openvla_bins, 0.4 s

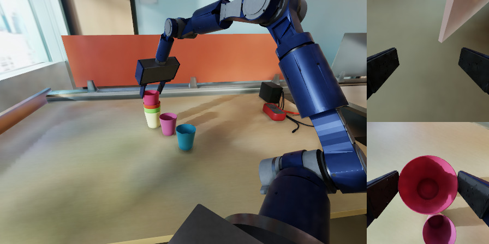R -143 -130 766, -34 51 79, 81 -27 53, 77. L -635 851 400, -59 38 71, 60 -37 70, 86. Base. Head -53 28. Camera 421, 0 -88 -47

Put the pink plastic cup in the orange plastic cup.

128 140 135 128 128 128 218 128 128 128 128 128 128 255 128 128 128 128 128
